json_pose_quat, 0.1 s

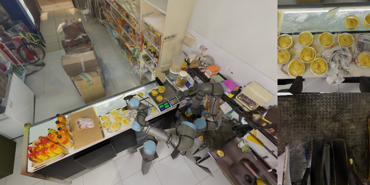R 190 -563 -139, -14 -6 -99, 99 2 -14, 59. L 373 364 425, 48 1 -88, 1 -100 -1, 88. Camera -321 567 1529, 58 -26 -77, -41 -91 0
{"right": {"position": [0.190, -0.563, -0.139], "rotation": [0.030, -0.696, -0.714, 0.069], "gripper": 0.059}, "left": {"position": [0.373, 0.364, 0.425], "rotation": [0.005, -0.969, -0.003, -0.247], "gripper": 0.088}}

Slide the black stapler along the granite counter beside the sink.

{"right": {"position": [0.190, -0.562, -0.133], "rotation": [0.032, -0.696, -0.714, 0.066], "gripper": 0.030}}
